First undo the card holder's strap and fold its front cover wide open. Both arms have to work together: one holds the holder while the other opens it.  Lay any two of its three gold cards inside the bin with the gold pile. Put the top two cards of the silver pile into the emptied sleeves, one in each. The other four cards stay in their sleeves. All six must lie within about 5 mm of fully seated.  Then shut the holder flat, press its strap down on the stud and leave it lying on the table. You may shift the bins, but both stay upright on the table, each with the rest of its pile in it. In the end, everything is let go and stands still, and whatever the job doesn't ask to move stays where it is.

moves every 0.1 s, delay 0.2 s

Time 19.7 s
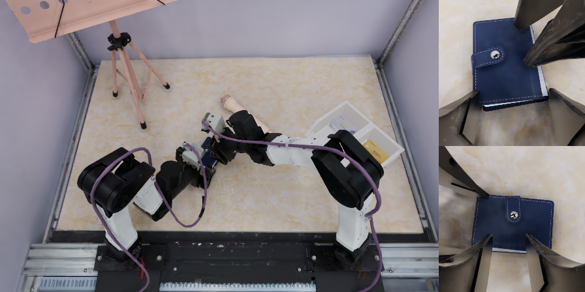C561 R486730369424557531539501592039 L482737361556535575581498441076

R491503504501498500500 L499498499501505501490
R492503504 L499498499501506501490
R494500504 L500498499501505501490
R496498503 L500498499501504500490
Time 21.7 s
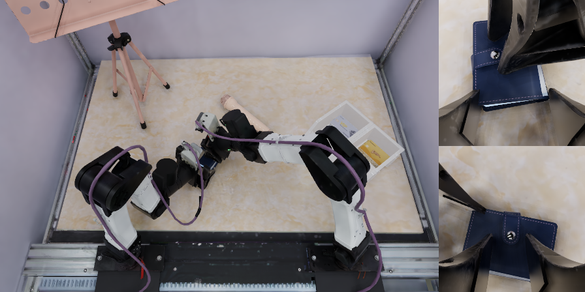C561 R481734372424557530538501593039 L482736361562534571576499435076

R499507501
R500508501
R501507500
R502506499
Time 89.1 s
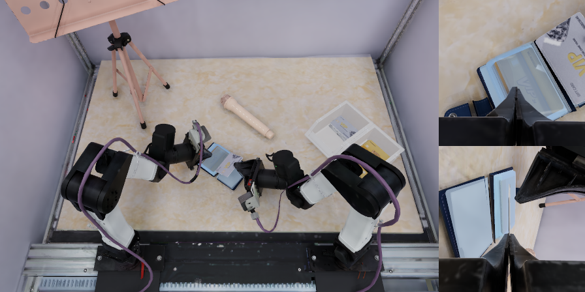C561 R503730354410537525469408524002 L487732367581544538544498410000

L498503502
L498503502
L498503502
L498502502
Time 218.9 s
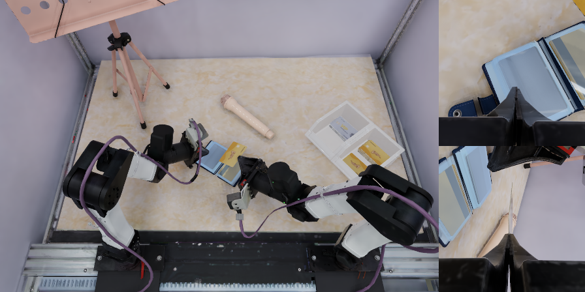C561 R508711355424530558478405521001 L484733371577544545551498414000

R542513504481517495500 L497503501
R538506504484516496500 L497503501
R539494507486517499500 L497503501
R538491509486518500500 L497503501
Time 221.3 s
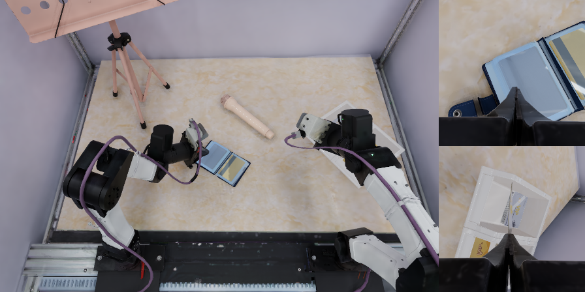C561 R579701365488569572543438566001 L484733371577544545551498414000

R532504487486513505500 L497503501
R528503488487511505500 L497503501
R532503487487513505500 L497503501
R526504486487511505500 L497503501
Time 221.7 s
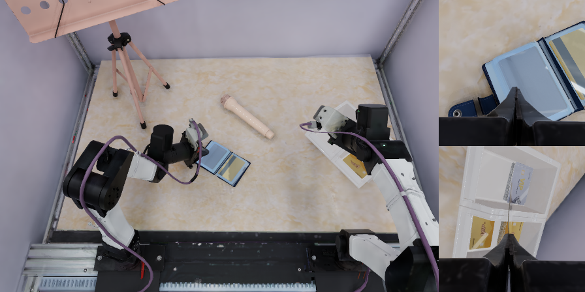C561 R592702364498575566556446563001 L484733371577544545551498414000

R525504487488511505500 L497503501
R517502489490507504500 L497503501
R512502489491505504500 L497503501
R509501490492504504500 L497503501
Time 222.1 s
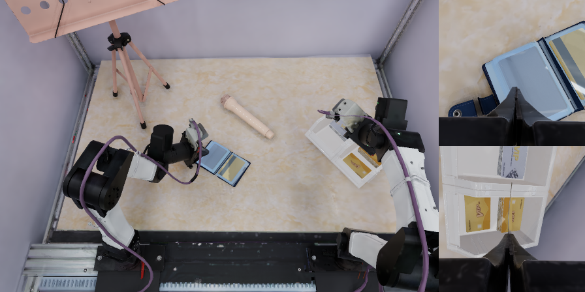C561 R602704362505581559566453559001 L484733371577544545551498414000

R510500491493505504500 L497503501
R509500492493505503500 L497503500
R506500492494503503500 L497503501
R505500493494503503500 L497503501
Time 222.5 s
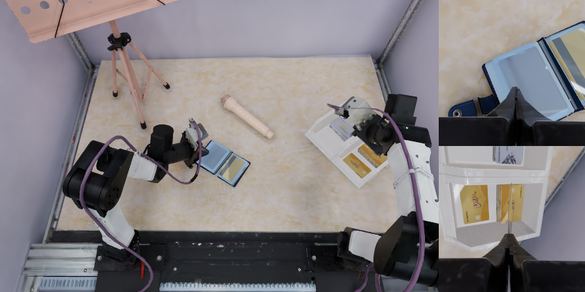C561 R607704361507583555571457556001 L484733371577544545551498414000

R505499492494503503500 L497503501
R505499493494503503500 L497503501
R504499493495502503500 L497503501
R501499493495501502500 L497503501
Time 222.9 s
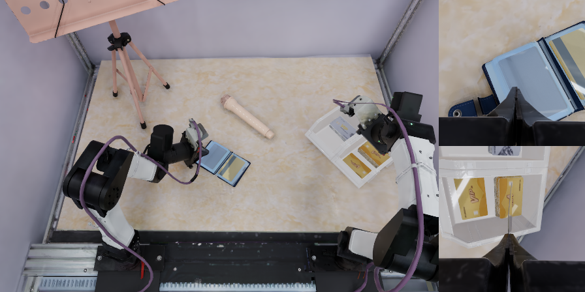C561 R610705360508585552574460554001 L484733371577544545551498414000

R498499493496500502500 L497503501
R496499494496499502500 L497503501
R496498494497499502500 L497503501
R496498494497499502500 L497503501
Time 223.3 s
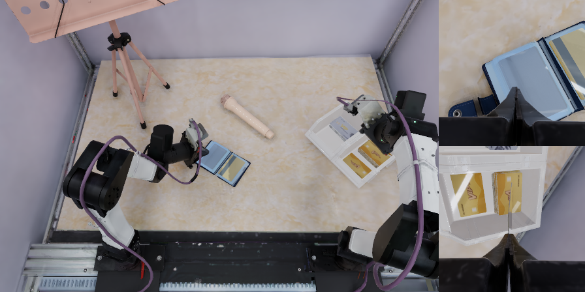C561 R611705360509585551575460553001 L484733371577544545551498414000

R496498495497499502500 L497503501
R496499495497499502500 L497503501
R497500496498499501500 L497503501
R498502497 L497503501
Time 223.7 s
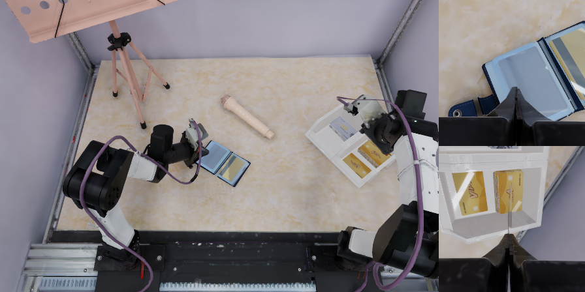C561 R611704359508586550575462554001 L484733371577544545551498414000

R498501498 L497503501
R499500500 L497503501
L497503500
L497503501
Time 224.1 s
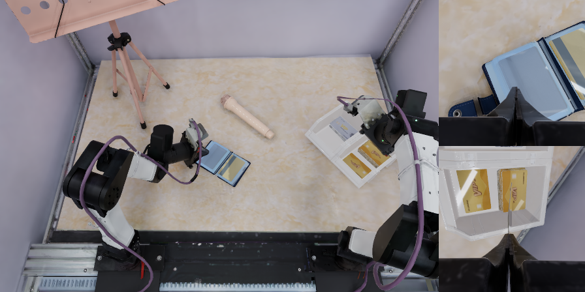C561 R610705358507587549575463554001 L484733371577544545551498414000

L497503501
R498503502494502496500 L497503501
R496505503488505491500 L497503501
R496508503483509487500 L497503501
R497509500480512485500 L497503501
R502511495480514484500 L497503501
R505513492481515483500 L497503501
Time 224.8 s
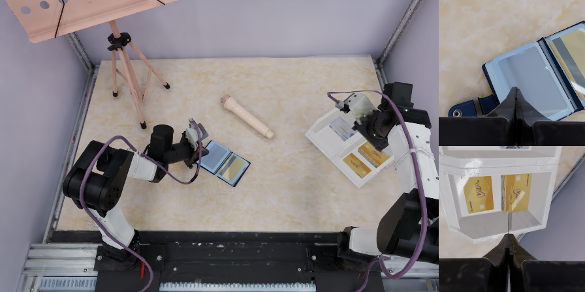C561 R606707361513592537574466558001 L484733371577544545551498414000

R506524491487511486500 L497503500
R506531491492508490500 L497503501
R507528492497506493500 L497503501
R506528496499504494500 L497503501
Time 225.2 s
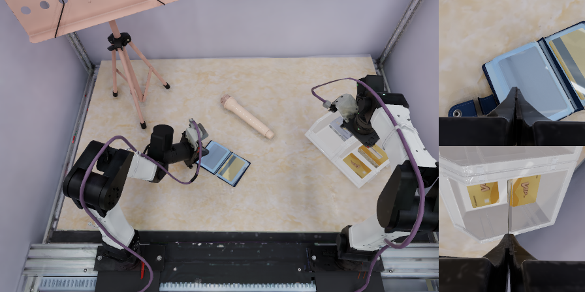C561 R606713360525594521576467557001 L484733371577544545551498414000

R505526501501503495500 L497503501
R504526502501502495500 L497503501
R504524502501502496500 L497503501
R503520502501501496500 L497503501
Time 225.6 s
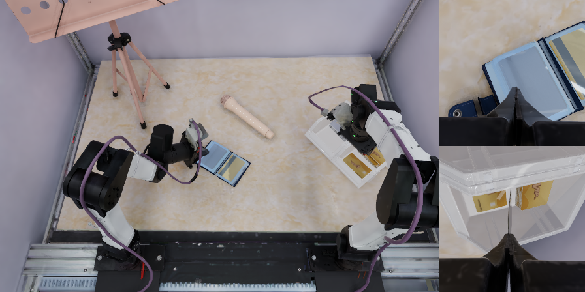C561 R607721359527595519577467555001 L484733371577544545551498414000

R503513502501501496500 L497503501
R503511501501501496500 L497503500
R503511500501501496500 L497503501
R503513498500501496500 L497503501
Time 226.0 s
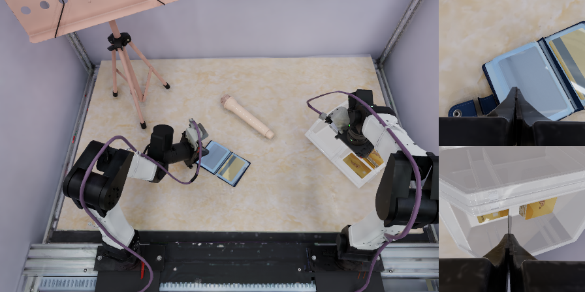C561 R607725360527594520577467555001 L484733371577544545551498414000

R503515497499501496500 L497503501
R503514498499501496500 L497503501
R503512498499501496500 L497503500
R502508497500501496500 L497503500
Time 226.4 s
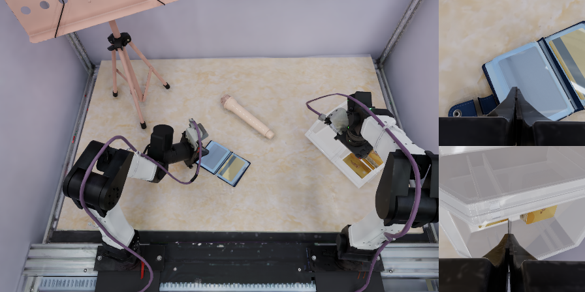C561 R607728360527594520577466555001 L484733371577544545551498414000

R503506497500501496500 L497503501
R503505497500501496522 L497503501
R503504497499501496522 L497503501
R503503496499501496517 L497503501
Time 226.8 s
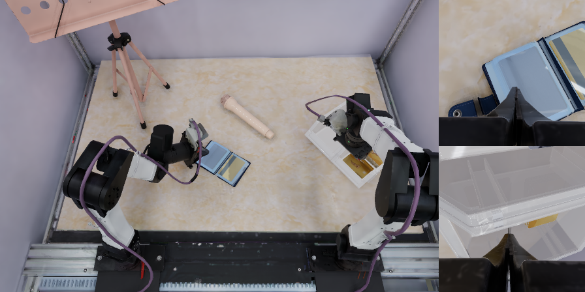C561 R607729360527594520577466555005 L484733371577544545551498414000

R502503496499501496500 L497503500
R501502497 L497503500
L497503501
L497503501
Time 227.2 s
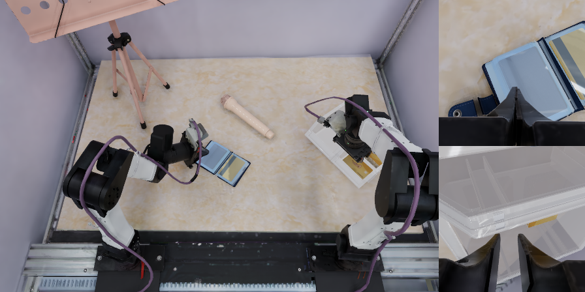C561 R607730359530593519576464554022 L484733371577544545551498414000

L497503501
L497503500
L497503501
L497503501
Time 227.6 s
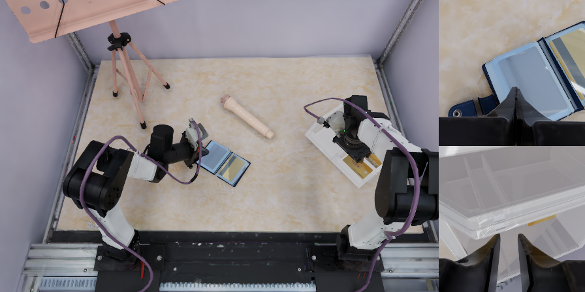C561 R607730359531593520576463554022 L484733371577544545551498414000

L497503501
L497503500
L497503500
L497503501
L497503501
L497503501
L497503501
L497503501
L497503500
R496493498 L497503501
R492485496 L497503501
R491470498500500501510 L497503501
R493456502500500500510 L497503501
R494448516504499502518 L497503501
R494451523506498504512 L497503501
R488468528508496508514 L497503501
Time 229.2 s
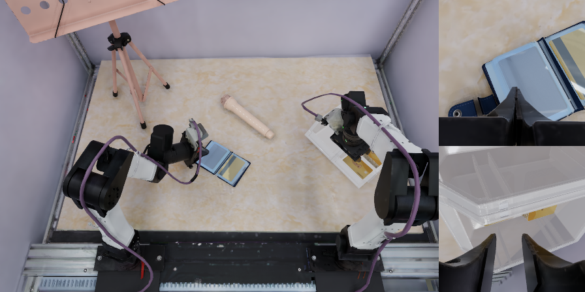C561 R605722362531593521575463554035 L484733371577544545551498414000

R483484532510493512507 L497503501
R483497527508493512500 L497503501
R481501534510491513506 L497503500
R481498544514490513506 L497503501
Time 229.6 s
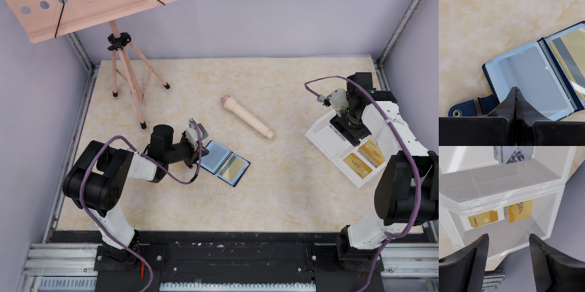C561 R602715370523593529577464553048 L484733371577544545551498414000

R484494544515491512500 L497503501
R488498542514492512500 L497503501
R492503537512493511500 L497503501
R494504533510494510500 L497503500
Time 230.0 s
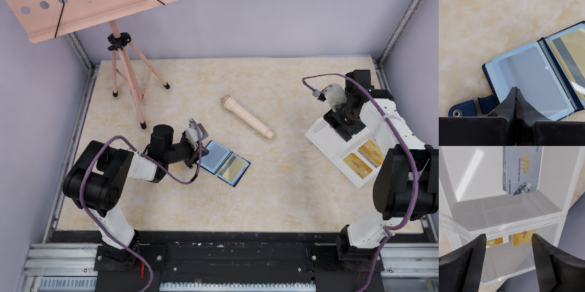C561 R597717378512592537577468555054 L484733371577544545551498414000

R499506526507496508500 L497503501
R502505520505497507500 L497503501
R503504517504498506500 L497503501
R504502515504498505500 L497503501
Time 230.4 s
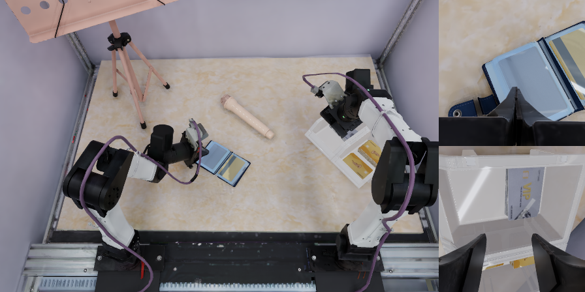C561 R595722383503592539578473557054 L484733371577544545551498414000

R504500514504498504500 L497503501
R504499514505498504500 L497503501
R504499514504498504500 L497503501
R505500513504498504500 L497503501
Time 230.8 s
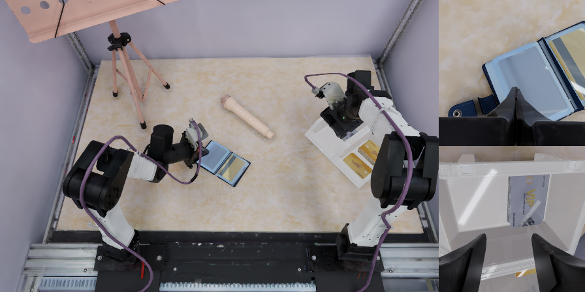C561 R595726384500592538579476557054 L484733371577544545551498414000

R504498512504498503500 L497503501
R503495512505498502500 L497503501
R503492512505498502500 L497503501
R502492511505498501500 L497503501
